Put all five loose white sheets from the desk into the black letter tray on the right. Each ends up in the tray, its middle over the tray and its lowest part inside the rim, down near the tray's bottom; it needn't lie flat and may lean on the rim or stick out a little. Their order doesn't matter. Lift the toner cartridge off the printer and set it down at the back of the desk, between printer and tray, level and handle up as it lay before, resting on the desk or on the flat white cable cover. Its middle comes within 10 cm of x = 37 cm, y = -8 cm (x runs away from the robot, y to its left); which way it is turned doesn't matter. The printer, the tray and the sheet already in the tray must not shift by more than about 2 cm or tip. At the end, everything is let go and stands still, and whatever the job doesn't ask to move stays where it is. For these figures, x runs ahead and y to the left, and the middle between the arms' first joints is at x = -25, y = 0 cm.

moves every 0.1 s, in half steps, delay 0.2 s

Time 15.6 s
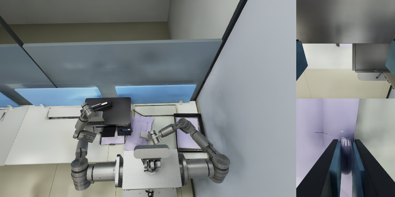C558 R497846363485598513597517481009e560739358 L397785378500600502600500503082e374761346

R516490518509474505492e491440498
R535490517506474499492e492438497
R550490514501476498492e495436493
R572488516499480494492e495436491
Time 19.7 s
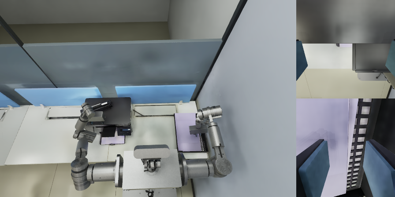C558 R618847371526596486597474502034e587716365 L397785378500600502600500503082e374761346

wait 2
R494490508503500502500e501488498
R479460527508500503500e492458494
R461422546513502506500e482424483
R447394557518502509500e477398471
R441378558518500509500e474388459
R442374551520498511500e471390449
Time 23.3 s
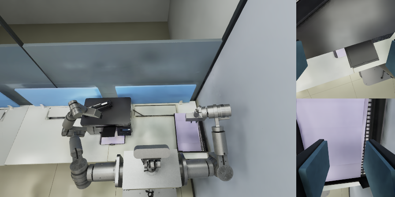C558 R599805388514599509599486497034e578679349 L399762384519596521595488471082e361744345

L492448532537528496500e472490478
L492452527531524499500e477490481
L492462519523518500500e483490486
L497476510514510501500e489496491
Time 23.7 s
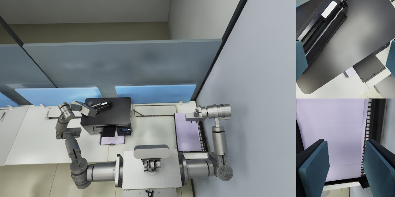C558 R599805388514599509599486497034e578679349 L398751391530587539584495447082e355742340

L499492504506504499500e495498496
hold
hold
hold
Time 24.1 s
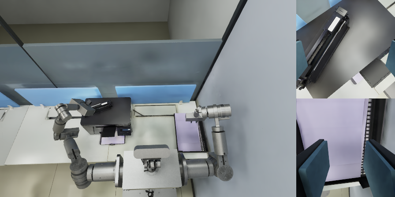C558 R599805388514599509599486497034e578679349 L398747393533583545581500441082e352741338

hold
Le500500500
L501506506499506502500e498500499
L500512513499514502500e497500498
L498518516499518502500e495502496
L497524520499520502500e494502495
L496526525500524500500e495502493
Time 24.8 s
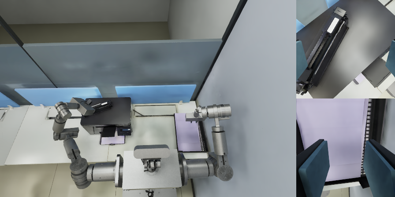C558 R599805388514599509599486497034e578679349 L398748395536583542576500435082e352741338

L492530527501526498500e493502492
L489534530502524497500e493502492
L485536532504522498500e493502492
L481538531504522498500e492500494
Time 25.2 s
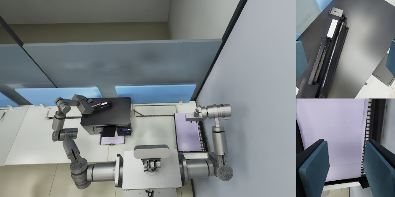C558 R599805388514599509599486497034e578679349 L397754401544583535562501421082e351741337

L479538529507520498500e493500492
L478534528508516499500e493502492
L476532524507512498500e497502495
L478528518507510498500e497502495
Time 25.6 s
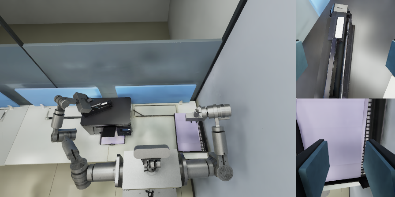C558 R599805388514599509599486497034e578679349 L393762408550580532548505412082e349741335

L484522513506508499500e497500498
L491512508e498498499
L496504502e500498500
hold
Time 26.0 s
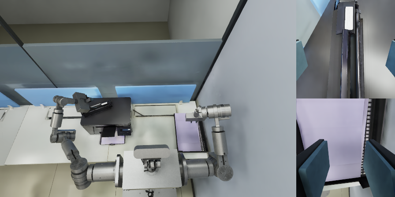C558 R599805388514599509599486497034e578679349 L389768412553578532541509409082e348742334

hold
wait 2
L503506502500500500460
L506510505500502500460
L506512505500502500464
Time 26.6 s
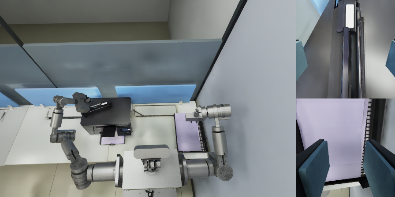C558 R599805388514599509599486497034e578679349 L388768412553578532541508409075e348742334

L506512505500502500482
L506514505500502500492
L506512505
L503516502
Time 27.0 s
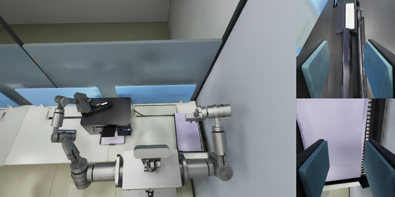C558 R599805388514599509599486497034e578679349 L390770413554578531540509409034e349743335

L502520501
L500518500
L500514500
L500508500
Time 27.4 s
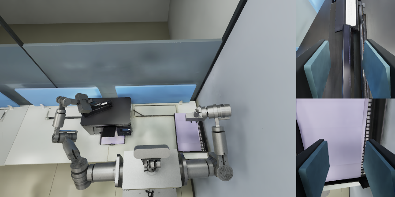C558 R599805388514599509599486497034e578679349 L390774413554578531540508409033e350745335

L501506498
L500502500500500500468
L500500500500500500468
L500500500500500500484
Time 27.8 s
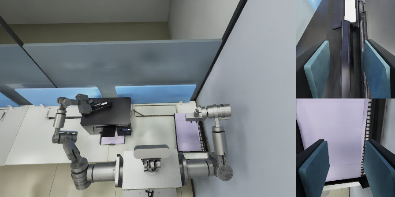C558 R599805388514599509599486497034e578679349 L390776413554578531540508409025e350746334

L500500500500500500492
L500500500500500500492
L500500500500500500492
L500496500
L500490500
L500482500
L500476500
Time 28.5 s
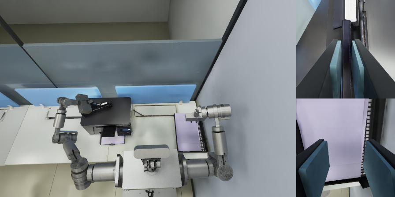C558 R599805388514599509599486497034e578679349 L390776413554579531540508409009e350745334

L502472501
L500470503
L499482502
L500482500
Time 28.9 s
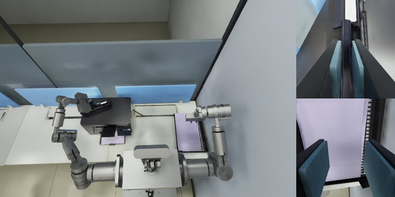C558 R599805388514599509599486497034e578679349 L390771413553579530540508409009e350743335

L500476500
L500480503
L502480501
L500474500
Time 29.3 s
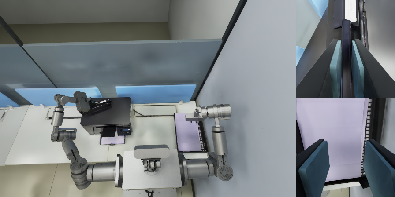C558 R598805388514599509599486497034e578679349 L390767413553579531540508409009e350740336

L500480500
L502490501
Le508504506
hold
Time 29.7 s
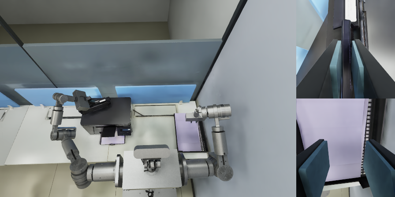C558 R598805388514599509599486497034e578679349 L390763413553579531540508409009e350738337

hold
hold
L506500502e503500502
L519504508497498500492e511500512
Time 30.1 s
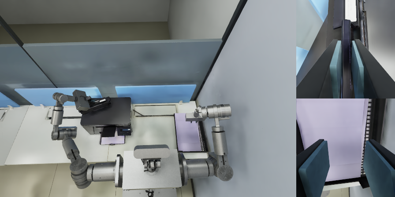C558 R598805388514599509599486497034e578679349 L390763413553579531540508409009e351738338

L540506514492496501492e523498523
L562508519492494501492e532498531
L584506523492492501492e541498535
L599506523490492503492e553494542
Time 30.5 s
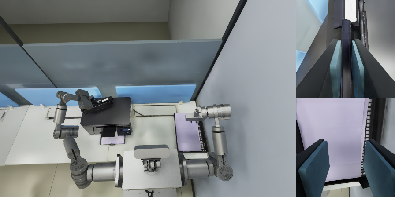C558 R598805388514599509599486497034e578679349 L396764415552580529542505410009e355738341

L615502523492492504492e563492546
L629498521492490504492e572488547
L638492516493490505492e581482546
L646488509496490505492e586480543
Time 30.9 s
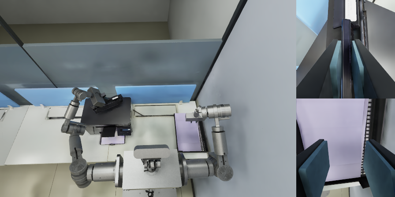C558 R598805388514599509599486497034e578679349 L419765421548583527550500413009e366737350

L652482501500490503492e588476537
L651476493505490504492e590472531
L651470484508492503492e592470525
L648468478509494502492e593468518
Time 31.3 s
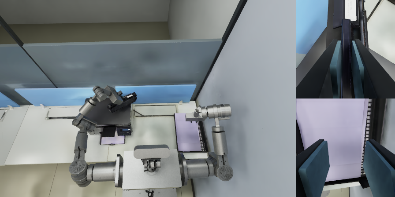C558 R598805388514599509599486497034e578679349 L451762422543585530558499418009e385732358

L639468470508494499492e588468511
L627468466510494497492e580470505
L614468463511496499492e574472500
L597472462510498497492e564476497
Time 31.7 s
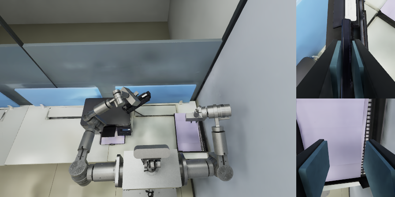C558 R598805388514599509599486497034e578679349 L481756417540583538563504423009e404726362

L577478467508498496492e549482496
L558484475505500497492e534482496
L534490483e514482498
L512496494e498482499
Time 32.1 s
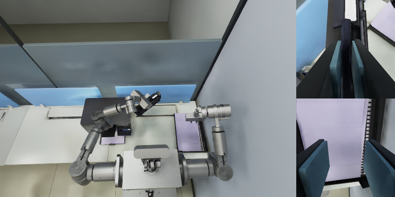C558 R598805388514599509599486497034e578679349 L500751410541580544565508425009e417722362

Le490484500
Le489484501
Le489484501
Le487484500
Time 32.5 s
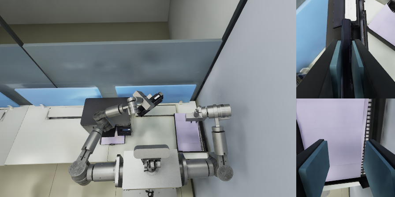C558 R598805388514599509599486497034e578679349 L503750409542579544565508425009e420723361

L502510507501498498492e500510500
L511540524499496494492e506530499
L521580545496494492492e512554497
L522620559497492495492e522574492
L519654559495492496492e527588486
L514682550496494499492e529598477
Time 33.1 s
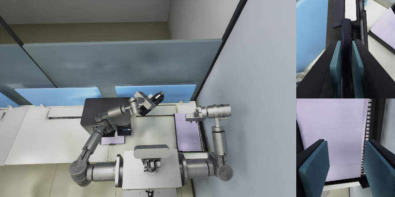C558 R598805388514599509599486497034e578679349 L507762416544577546568505427009e421731361

L509696533e529600470
L505698509501500506492e527594463
L502686488501504508492e524584460
L498660473499508507492e520570462
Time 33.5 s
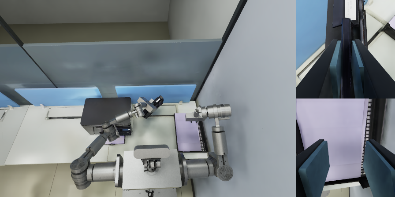C558 R598805388514599509599486497034e578679349 L510800427542577547571504429010e427750356

L499620469501508506492e515554468
L502572476e511530480
L502526488e506510492
hold
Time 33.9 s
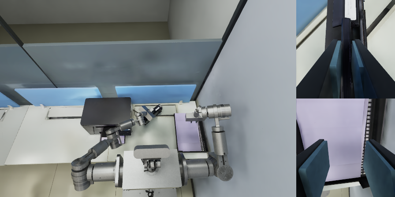C558 R598805388514599509599486497034e578679349 L510830422541579546567509426010e431764349

hold
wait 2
L500510500
L500516500
L500514500
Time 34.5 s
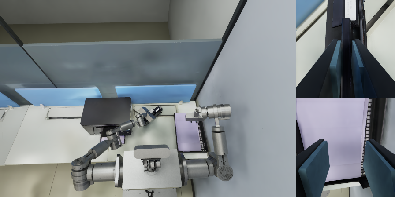C558 R598805388514599509599486497034e578679349 L510832422541579546567509426010e432765348

L500512500e518514484
L500512500e521516481
L501510498
L501506498
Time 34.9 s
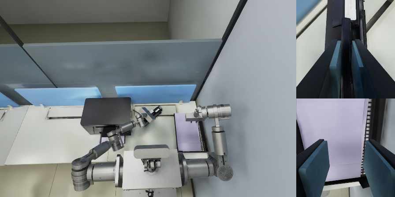C558 R598805388514599509599486497034e578679349 L510835422541579546566509426010e434767346

L500506500
L500506500
hold
L500502500499500502522
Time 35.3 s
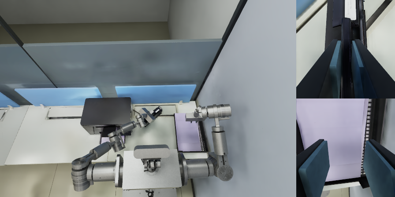C558 R598805388514599509599486497034e578679349 L510837422541579546567508426010e435768345

L500500500499500502522
L499498502500500500512
hold
hold
